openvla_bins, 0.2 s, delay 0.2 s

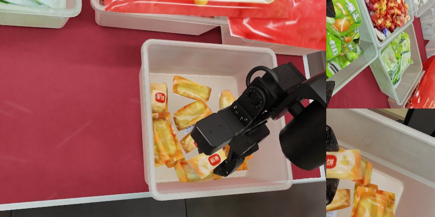R 96 109 703, -29 55 78, -56 -76 33, 38. L -486 -15 347, 18 -57 80, 84 51 18, 92. Camera 699, 33 -20 -92

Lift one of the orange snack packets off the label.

128 128 128 128 128 128 93 128 128 128 128 128 128 255
